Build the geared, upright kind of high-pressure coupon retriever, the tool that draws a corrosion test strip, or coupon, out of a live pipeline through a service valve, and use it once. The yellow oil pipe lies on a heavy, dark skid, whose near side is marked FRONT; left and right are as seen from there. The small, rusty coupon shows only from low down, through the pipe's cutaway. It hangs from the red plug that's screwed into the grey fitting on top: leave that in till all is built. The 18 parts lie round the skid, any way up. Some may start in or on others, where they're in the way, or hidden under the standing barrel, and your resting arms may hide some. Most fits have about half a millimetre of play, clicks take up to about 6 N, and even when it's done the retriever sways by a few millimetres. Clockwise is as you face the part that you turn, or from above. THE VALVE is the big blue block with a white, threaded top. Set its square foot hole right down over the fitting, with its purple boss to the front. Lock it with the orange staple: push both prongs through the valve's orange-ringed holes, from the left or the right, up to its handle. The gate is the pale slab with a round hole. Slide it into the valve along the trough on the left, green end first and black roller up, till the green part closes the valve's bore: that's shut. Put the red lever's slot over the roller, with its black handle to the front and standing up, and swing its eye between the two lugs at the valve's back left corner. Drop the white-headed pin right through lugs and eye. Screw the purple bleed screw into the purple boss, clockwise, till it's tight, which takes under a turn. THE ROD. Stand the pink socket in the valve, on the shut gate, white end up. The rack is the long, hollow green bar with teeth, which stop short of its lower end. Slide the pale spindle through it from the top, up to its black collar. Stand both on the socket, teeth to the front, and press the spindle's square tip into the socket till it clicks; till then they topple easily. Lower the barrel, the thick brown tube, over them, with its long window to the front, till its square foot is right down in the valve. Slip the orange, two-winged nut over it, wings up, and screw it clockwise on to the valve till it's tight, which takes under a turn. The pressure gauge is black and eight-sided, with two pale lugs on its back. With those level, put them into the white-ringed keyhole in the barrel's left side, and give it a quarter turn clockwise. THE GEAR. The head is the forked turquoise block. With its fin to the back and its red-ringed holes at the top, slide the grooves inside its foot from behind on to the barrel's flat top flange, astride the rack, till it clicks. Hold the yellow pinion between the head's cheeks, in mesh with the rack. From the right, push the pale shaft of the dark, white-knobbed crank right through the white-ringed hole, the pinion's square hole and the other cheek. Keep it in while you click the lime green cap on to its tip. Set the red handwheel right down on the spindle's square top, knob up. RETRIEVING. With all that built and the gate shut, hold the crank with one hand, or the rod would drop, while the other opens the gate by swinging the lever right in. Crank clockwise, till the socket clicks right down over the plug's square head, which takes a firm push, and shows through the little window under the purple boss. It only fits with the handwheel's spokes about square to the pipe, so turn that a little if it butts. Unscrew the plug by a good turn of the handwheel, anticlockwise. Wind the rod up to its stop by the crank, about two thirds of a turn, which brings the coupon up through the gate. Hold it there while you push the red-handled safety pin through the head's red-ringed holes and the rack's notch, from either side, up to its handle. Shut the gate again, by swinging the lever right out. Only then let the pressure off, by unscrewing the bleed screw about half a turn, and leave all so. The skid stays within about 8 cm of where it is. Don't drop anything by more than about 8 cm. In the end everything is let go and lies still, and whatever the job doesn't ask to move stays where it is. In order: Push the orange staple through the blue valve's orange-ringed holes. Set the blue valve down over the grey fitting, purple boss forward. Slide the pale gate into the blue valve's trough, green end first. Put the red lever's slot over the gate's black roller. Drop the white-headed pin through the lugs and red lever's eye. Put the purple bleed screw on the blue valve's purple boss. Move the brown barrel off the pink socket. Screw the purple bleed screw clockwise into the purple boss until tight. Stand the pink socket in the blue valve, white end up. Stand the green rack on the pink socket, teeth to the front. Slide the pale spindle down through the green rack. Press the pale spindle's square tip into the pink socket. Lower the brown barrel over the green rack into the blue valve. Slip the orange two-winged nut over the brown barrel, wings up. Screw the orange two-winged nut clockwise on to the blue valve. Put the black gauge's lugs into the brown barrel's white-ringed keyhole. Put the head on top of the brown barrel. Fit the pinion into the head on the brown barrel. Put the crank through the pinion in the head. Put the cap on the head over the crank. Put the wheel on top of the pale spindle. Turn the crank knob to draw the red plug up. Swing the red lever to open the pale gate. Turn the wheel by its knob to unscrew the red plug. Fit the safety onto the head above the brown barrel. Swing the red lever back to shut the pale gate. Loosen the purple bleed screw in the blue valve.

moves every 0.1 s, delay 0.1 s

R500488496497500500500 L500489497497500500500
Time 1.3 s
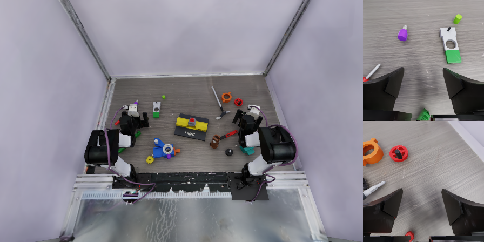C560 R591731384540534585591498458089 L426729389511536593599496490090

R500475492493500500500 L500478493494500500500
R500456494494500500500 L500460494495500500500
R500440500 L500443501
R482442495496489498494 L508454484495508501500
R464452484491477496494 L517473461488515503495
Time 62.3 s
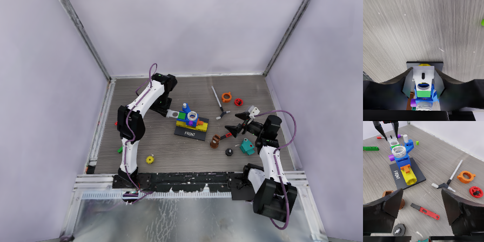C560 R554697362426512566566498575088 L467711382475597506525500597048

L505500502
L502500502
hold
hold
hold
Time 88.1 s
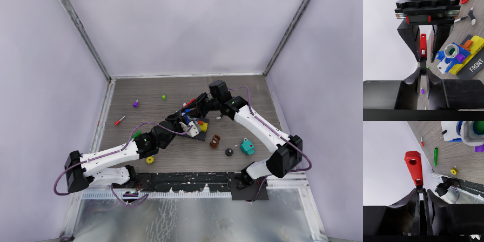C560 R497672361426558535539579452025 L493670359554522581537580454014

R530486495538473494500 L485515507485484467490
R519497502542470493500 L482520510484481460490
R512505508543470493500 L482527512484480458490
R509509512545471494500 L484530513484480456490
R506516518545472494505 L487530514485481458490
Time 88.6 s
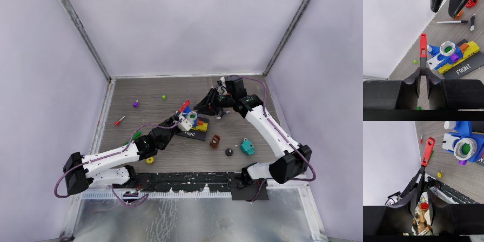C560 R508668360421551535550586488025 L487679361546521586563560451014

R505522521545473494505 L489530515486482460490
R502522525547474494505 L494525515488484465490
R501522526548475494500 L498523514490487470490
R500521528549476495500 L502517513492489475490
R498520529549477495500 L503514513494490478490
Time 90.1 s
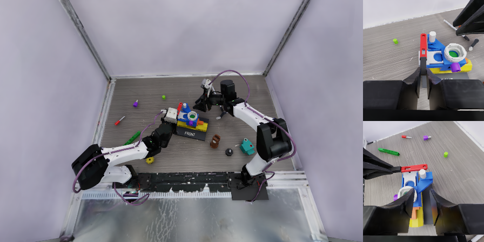C560 R507695386408527527530510595036 L483700369529523593595501470014

R486504504511494500500 L502498501
R491503502508496500500 L503498500
R495501501506497500500 L502498500
R495499500506497500500 L502497500
R495499500505498500500 L502497500
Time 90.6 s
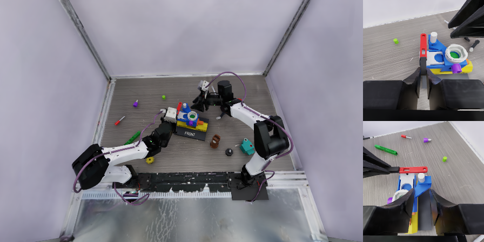C560 R504696387407525526527502596036 L482700370529523593595500470014

R495499499504498501500 L502498500
R496500499503498501500 L502498500
R497501499 L502498500
R499503499 L502498500
R499503499 L502498500
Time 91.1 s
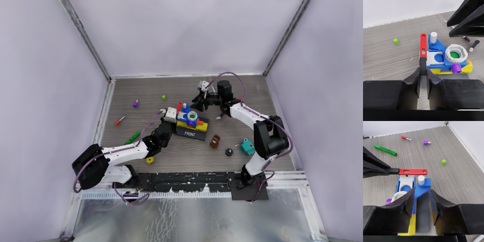C560 R503695387406523525525498597036 L482700370529523593595500470014

R500503498 L501498500
L501498500
hold
hold
hold
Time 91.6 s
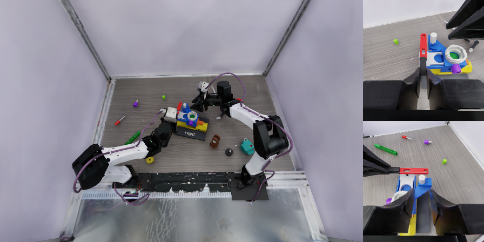C560 R503696387406524524525498597036 L483700370529523593595500470014

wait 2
R494501502 L500501499499499500490
R488503504501501500500 L500504498498499501490
R483505506 L500505498
R482506508 L499508499
R484505512501503500500 L498511499
R486501514501504500500 L498512499
R489497514502504501500 L498511499
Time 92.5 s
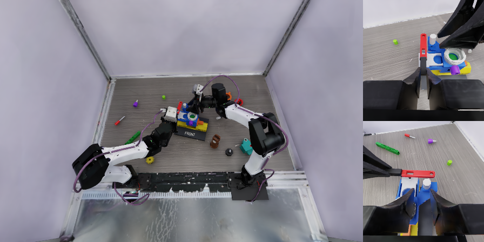C560 R497701386405525521521499598036 L483700370529523593596499470014

R490493515502504501500 L498510498
R491494514502504501500 L498510498
R491495513501504501500 L498511498
R491496512501504500500 L497511498
R494495511500504500500 L497514498
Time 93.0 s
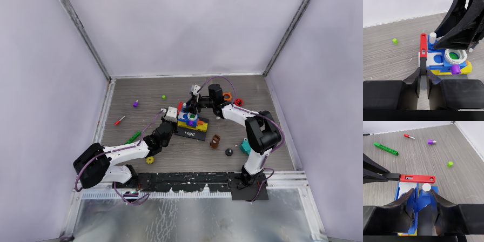C560 R494702387405524521521498598036 L483701370529523593596499470014

R496495511500504500500 L496516497
R498494511500504500500 L496517497
R499494511500504500500 L495517496498499502490
R499494510500504500500 L494516496498499502490
R499494510500504500500 L494516496498499503490
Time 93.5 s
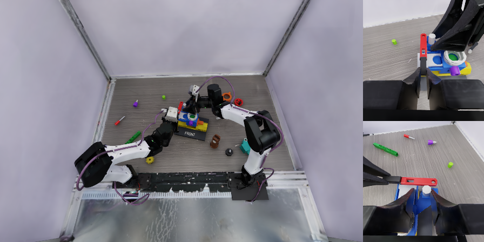C560 R493703387405524521521498598036 L484701371529522593596498470014

R499494509500503500500 L493516495498499503490
R499494506 L493517495498499503490
R500497503 L494515496498499503490
L496509498
R501502498 L497508498498499503490
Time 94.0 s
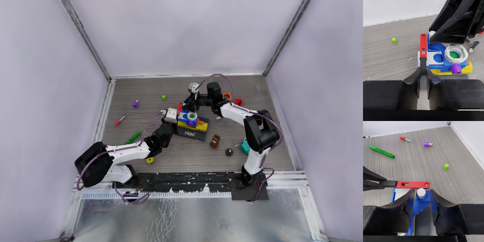C560 R492701390406524524524497597036 L483702370529522593596498471014

R500502498 L497508498498499503490
R500501499 L497508498498499503490
L497508498498500503490
L497508498498500503490
L497508498498500503490
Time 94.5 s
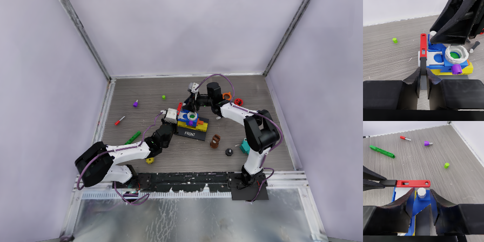C560 R493701390406524524525498597036 L483702370528521594596498472014

L498507498498500503490
L498507498498500503490
L498507498498500503490
L498507498498500503490
L498507498498500503490
L498507498498501502490
L498506499
L499506499
L499506499
L499505498
L499505499
L502498500
L504491502
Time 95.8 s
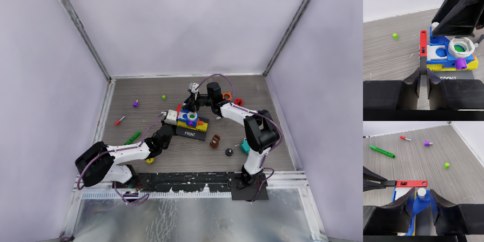C560 R493701390406524524525498597036 L482706369527526593596501472014

L504491502
R500500499500500500464 L503492502
R500500499500500500464 L504492502
R500500499500500500475 L504492502
R500500499500500500484 L504492502
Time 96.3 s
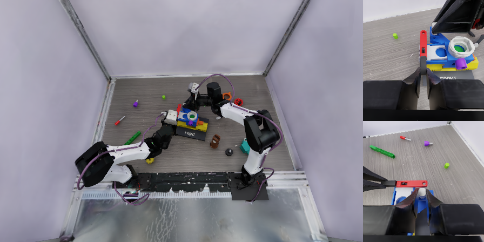C560 R493701390406524524524498597016 L482706369527526593596501472014

R500500499500500500484 L503492502
R500500499500500500484 L503492502
R500498499 L503494502500502499490
R501495499 L503495502499504499490
R501491499 L503495502498506499490
R501487499 L502496502498507499490
R501482498 L502496502498507500490
R501478498 L501496501498507500490
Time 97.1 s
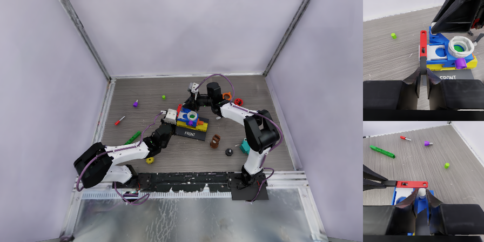C560 R493701390406524524524498597016 L482706369530527591595500469014

R501477498 L502497501499506501490
R501474499 L502497501499506501490
R501472499 L502497501499505501490
R501470499 L501497501499505501490
R501469499503500502490 L501498500499505501490
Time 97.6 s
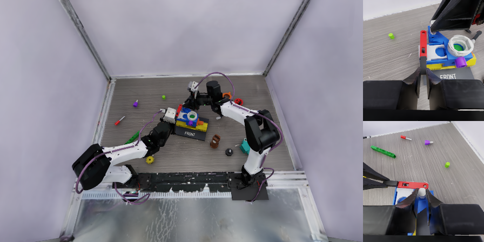C560 R493700390406526524525500597016 L481706370534530589593500464014

R501471499503500502490 L501498500500504500490
R500474499504500502490 L501498500499505501490
R500476499503500502490 L501498500499506501490
R500477499503500502490 L499498501498506501490
R501477499504500502490 L498498502498506501490
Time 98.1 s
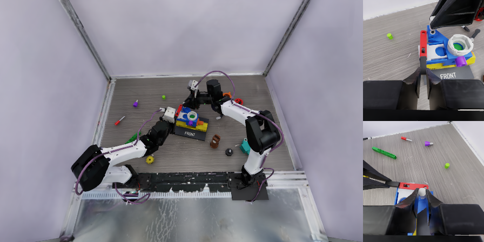C560 R493698390406526524524500597016 L481706370537531588592499461014

R501477499504500502490 L499498501499504501490
R501478499503500502490 L499498501500503501490
R500485499 L499498501
R500494501 L499498501
R499504501 L499498501
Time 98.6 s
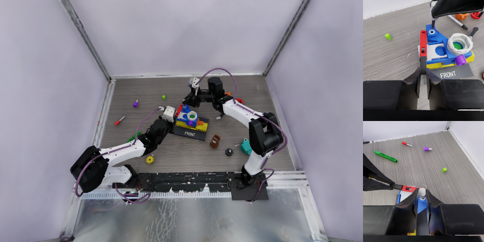C560 R493691389406523525525497597016 L481706370540532586591499458014

R500507501 L499498501
R499506501 L500498501
R499506501 L500498500
R499506501 L500498500
R500506501
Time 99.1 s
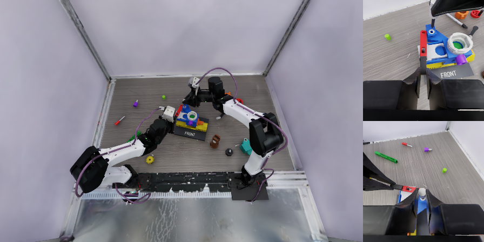C560 R493690389406523525525497597016 L481706370541533585590500457014

R500506501
R500505501
R500504501
R500502501
hold
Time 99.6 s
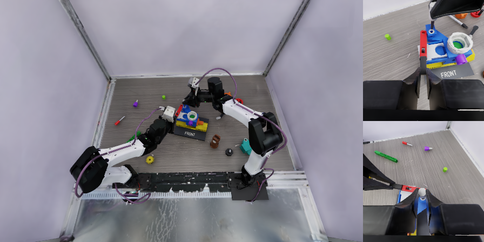C560 R493692389406524524524498597016 L481706370541533585590500457014

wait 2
L501498500500504500490
L502499500500508500490
L501499501500511500490
L501499501500513500490
L500498500501513500490
L500499500501513500490
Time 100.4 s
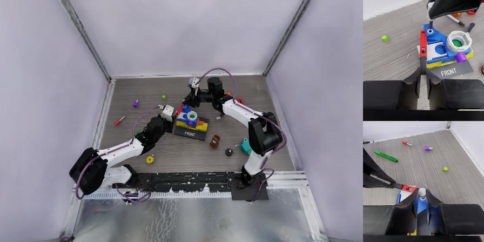C560 R493692389406524524524498597016 L480706371546534582587499451014

L500499500501513500490
L500499500502513500490
L501499499502512499490
L501499499502511499490
L502499499502511499490
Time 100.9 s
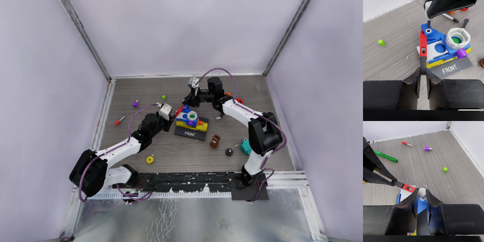C560 R492692389406524524524498597016 L479706372556534576581499441014

L502499499502511499490
L502499499502511500490
L502499499502511500490
L501499501502510500490
L500499503502509499490
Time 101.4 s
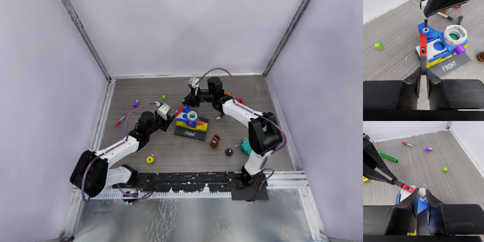C560 R492692389406524524524498597016 L478706372563534570574499433014

L501499503501507499490
L502499502501505499490
L503499501501503500490
L503498501
L503498502
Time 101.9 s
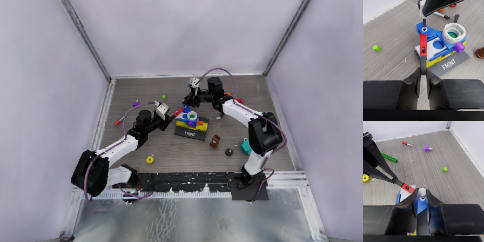C560 R492692389406524524524498597016 L478706372568534565570499428014

L503499502
L502499502
L502499501
hold
hold
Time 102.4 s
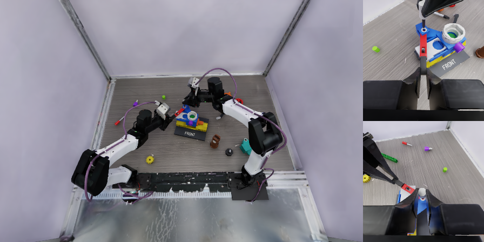C560 R492692389406524524524498597016 L478706373568534565569499428014

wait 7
R500502500
R501503501500501500490
R501504501
R501506501
R501508500
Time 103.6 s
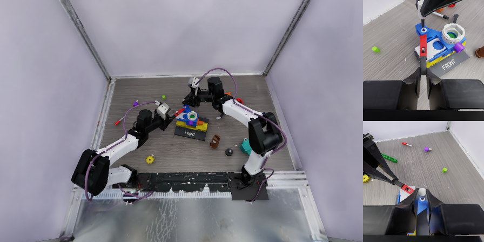C560 R492691390406523524524497597016 L478706373568534565569499427014

R501511500
R501514499
R501516498
R502517498497501499490
R502517498497501499490
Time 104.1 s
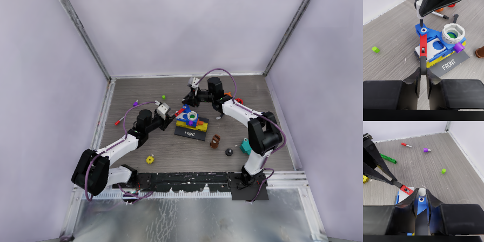C560 R492692390406522525524496597016 L478706373568534565569499427014

R502515498497501499490
R502513497497501499490
R502512497497501499490
R502511497497501499490
R502511497497501499490
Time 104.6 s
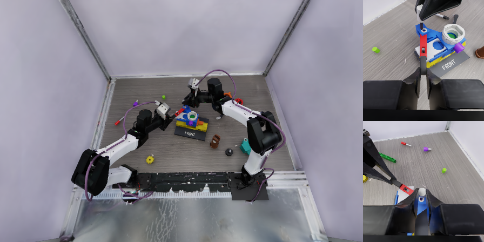C560 R492693390406522525524496597016 L478706373569534565569499427014

R502510497497501498490
R502509498497501498490
R502509498497501498490
R503509498497501498490
R502509498497501498490
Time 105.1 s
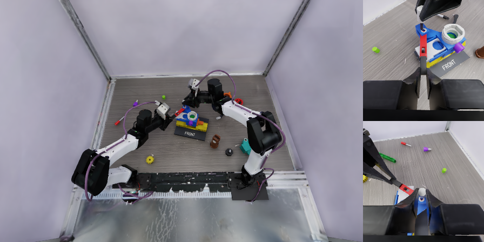C560 R492694390406522525525496597016 L478706373568534565569499427014

R502508498497501498490
R502508498497501498490
R502508498497501498490
R502508498497501498490
R502507498497500498490
R502507498497500498490
R502507498497500498490
R502507497497500498490
R501506498
R501506498
R501506498
R502506498
R502506498
R501506498
R501506498
R501506498
R502506498
R501506498
R502504497497500498490
R502502497496500497490
R502499497497500497490
R502495498497500497490
R499488502
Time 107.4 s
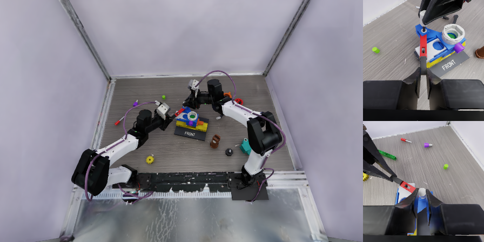C560 R493696389407526525526499597017 L478706373569533565569499427014

R498485502
R497485502503499502490
R497485502503499503490
R497485502503499503490
R497485502503499503490
R497485502503499502490
R497485502503499502490
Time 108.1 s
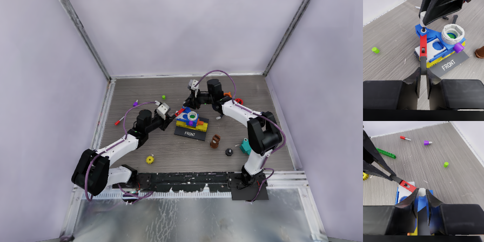C560 R494697389407528525526500596016 L478706373569533564568499427014

R497486502503498503490
R497487502504498503490
R497487502504498503490
R496487501504498503490
R496488501504498503490
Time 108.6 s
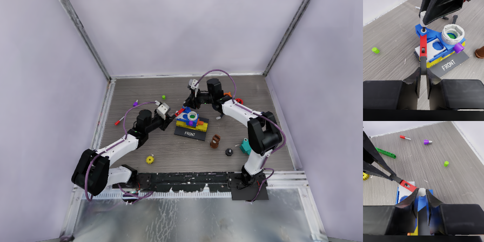C560 R494696389408529525527501596016 L478706373569533564568499427014

R497489501504498503490
R497489502504498503490
R498489502504499503490
R497490502504499502490
R498492502503500502490
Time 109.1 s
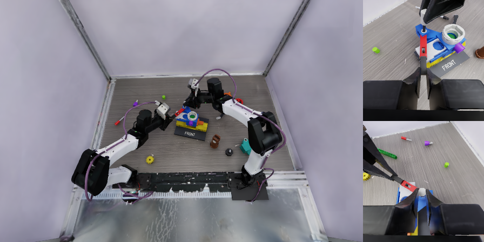C560 R494695389407528524526501597016 L478706373569533565569500427014

R498493502503500501490
R499495502503501501490
R499496502
R500497502
R500498502
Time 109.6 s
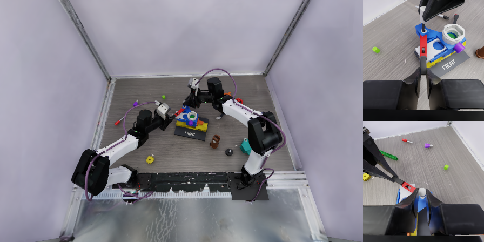C560 R493694389406526523524500597016 L478706373568534565569500428014

hold
hold
hold
hold
R501502500
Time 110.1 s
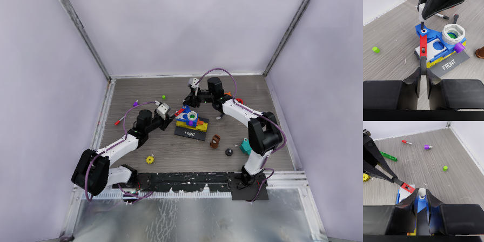C560 R493693390406525524525498597016 L478706373568534565569500428014

R501503500
R501503500
R500503500
R500503499
R500503499
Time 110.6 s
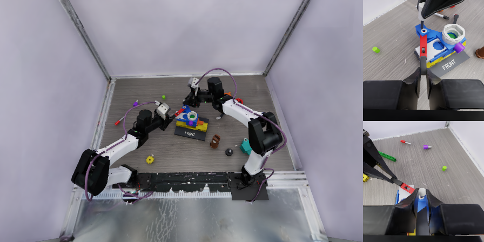C560 R493693390407525525526498597016 L478706373568534565569500428014

R501504498498499498490
R501505498497499497490
R501505498497499497490
R500503499498499496490
R499501501499499496490
R499500501499499496490
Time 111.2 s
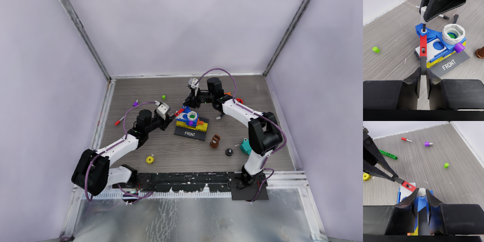C560 R493694389407528524526501597016 L478706373568534565569500428014

R499502501499499496490
R500504501499499496490
R500505502499499495490
R499504502499498495490
R498504502499498495490
